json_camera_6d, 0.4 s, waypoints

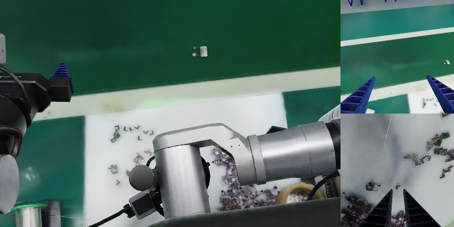R 30 143 876, 0 25 97, -48 -85 22, 23. L -230 -82 701, 4 -62 79, 100 2 -4, 103. Camera 906, 0 -26 -97
{"right": {"position": [0.030, 0.143, 0.876], "rotation": [-0.877, 0.465, -0.119, -0.480, -0.849, 0.222], "gripper": 0.023}, "left": {"position": [-0.230, -0.082, 0.701], "rotation": [-0.008, -0.788, -0.615, 0.999, 0.020, -0.040], "gripper": 0.103}}

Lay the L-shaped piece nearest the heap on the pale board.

{"right": {"position": [0.026, 0.146, 0.884], "rotation": [-0.877, 0.465, -0.122, -0.480, -0.848, 0.223], "gripper": 0.022}, "left": {"position": [-0.230, -0.082, 0.701], "rotation": [-0.008, -0.788, -0.615, 0.999, 0.020, -0.040], "gripper": 0.103}}
